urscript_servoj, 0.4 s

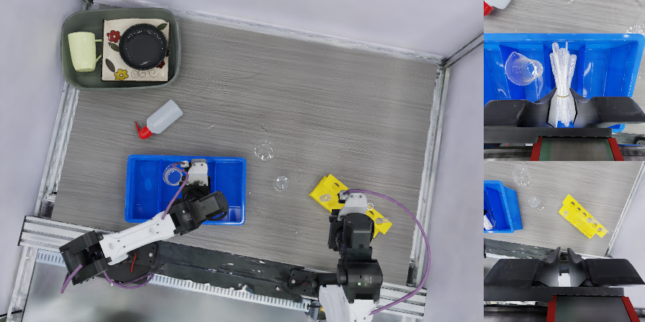R joints 9 58 82 -82 0 1, 178 -273 271, 52 9 -85, 17 -99 0, 16. L joints -56 83 52 -41 -32 -60, 214 108 80, 59 9 -81, 17 -99 2, 23. Camera 147 -22 1526, 12 1 -99, 18 -98 1
servoj([0.1589, 1.0123, 1.4258, -1.4253, -0.0028, 0.0090]) # right
rq_move(208) # right
servoj([-0.9735, 1.4452, 0.9022, -0.7109, -0.5625, -1.0464]) # left
rq_move(186) # left

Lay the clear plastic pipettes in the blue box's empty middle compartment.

rq_move(207) # right
servoj([-0.9690, 1.5075, 0.8479, -0.5895, -0.5543, -1.0331]) # left
rq_move(255) # left
